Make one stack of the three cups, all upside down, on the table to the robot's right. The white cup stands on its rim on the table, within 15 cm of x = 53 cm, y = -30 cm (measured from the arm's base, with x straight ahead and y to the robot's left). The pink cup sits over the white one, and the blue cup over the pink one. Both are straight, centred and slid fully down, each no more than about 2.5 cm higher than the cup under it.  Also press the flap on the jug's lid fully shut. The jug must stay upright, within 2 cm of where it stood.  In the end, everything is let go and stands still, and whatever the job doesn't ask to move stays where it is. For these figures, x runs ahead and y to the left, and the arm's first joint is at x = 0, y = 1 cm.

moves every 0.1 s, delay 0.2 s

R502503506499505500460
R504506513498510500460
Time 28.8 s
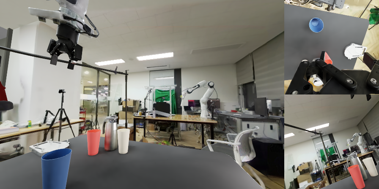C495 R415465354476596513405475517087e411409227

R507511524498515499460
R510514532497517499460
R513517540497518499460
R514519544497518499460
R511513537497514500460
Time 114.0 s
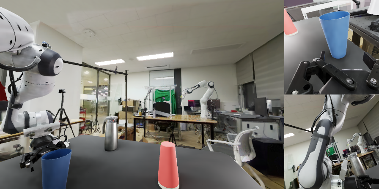C495 R403564361577527442437513423087e395458338

R504497502495496501500
R504497502497497499500
R504497502497497499500
R504497502498497498500
R503497502499498498500
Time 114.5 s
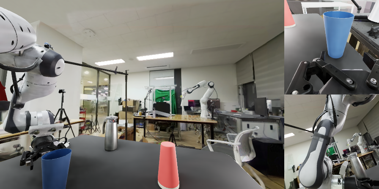C495 R403564361576527441439500421087e397458338

R503498503
R502499503
R501500502
hold
hold
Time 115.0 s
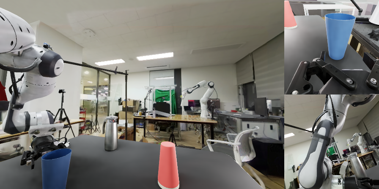C495 R404564362577526442440500420087e396458338

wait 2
R505502496
R510505492
R521511485
R531517478
R537521472
R538520470
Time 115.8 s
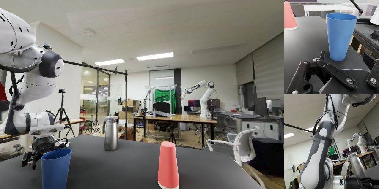C495 R407565361578524442440500420087e396459339

R531515473
R525510476503500502500
R519506479504500502500
R516504482505500501500
R513502483505500501500
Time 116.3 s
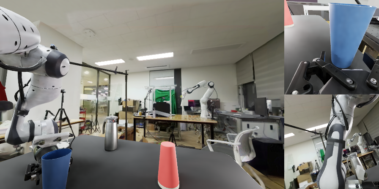C495 R419573353578522441440497420087e401459340

R510500486505501501500
R509500487505501501500
R508500488505501501500
R509501488505501502500
R509501488505501502500
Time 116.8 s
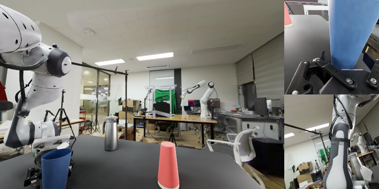C495 R422574350578522442441497419087e403457340

R509501488505501502500
R508501489505501501500
R506500490504501501500
R504500491504501501500
R503500491504501501500
